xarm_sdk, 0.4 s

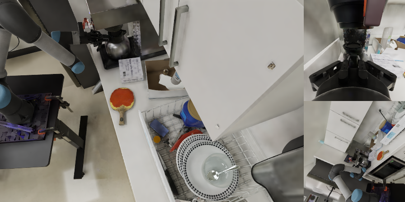R 504 423 161, 94 21 -28, 22 -97 0, 23. Camera 730 -513 1076, 4 45 -89, 100 -7 0
arm.set_servo_cartesian([504.1, 422.8, 161.1, 179.2, -73.8, 13.6])
arm.set_gripper_position(226)

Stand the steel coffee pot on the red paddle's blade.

arm.set_servo_cartesian([504.1, 422.8, 179.8, 180.0, -74.3, 12.8])
arm.set_gripper_position(4)
